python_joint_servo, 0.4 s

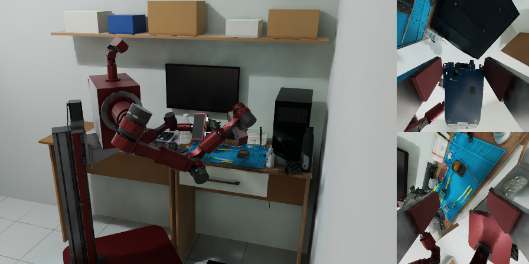R joints 148 -101 -73 -81 20 117 14, 573 -142 192, 31 60 -74, 2 -78 -62, 67. L joints -94 -123 87 -110 -53 59 -52, 584 109 166, 69 -71 14, 32 47 83, 55. Camera -252 -1654 848, 35 87 -34, 93 -38 0
right.servo_j([2.583, -1.760, -1.271, -1.412, 0.349, 2.041, 0.241])
right.gripper.move(0.067)
left.servo_j([-1.645, -2.138, 1.514, -1.925, -0.920, 1.037, -0.904])
left.gripper.move(0.055)

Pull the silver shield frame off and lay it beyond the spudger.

right.servo_j([2.641, -2.007, -1.067, -1.052, 0.339, 1.824, 0.476])
right.gripper.move(0.066)
left.gripper.move(0.043)
